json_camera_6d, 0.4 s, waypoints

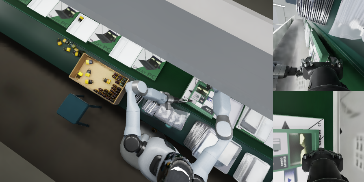R 674 -63 1343, 17 -8 98, 52 -84 -16, 0. L 487 97 1310, 94 10 33, -34 17 92, 85. Camera 1368, 0 -19 -98
{"right": {"position": [0.674, -0.063, 1.343], "rotation": [-0.835, -0.541, 0.102, 0.523, -0.837, -0.163], "gripper": 0.000}, "left": {"position": [0.487, 0.097, 1.310], "rotation": [-0.041, 0.980, -0.194, -0.344, 0.168, 0.924], "gripper": 0.085}}

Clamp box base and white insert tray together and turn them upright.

{"right": {"position": [0.662, -0.035, 1.341], "rotation": [-0.825, -0.556, 0.101, 0.548, -0.831, -0.094], "gripper": 0.000}, "left": {"position": [0.487, 0.096, 1.310], "rotation": [-0.037, 0.981, -0.192, -0.343, 0.168, 0.924], "gripper": 0.084}}
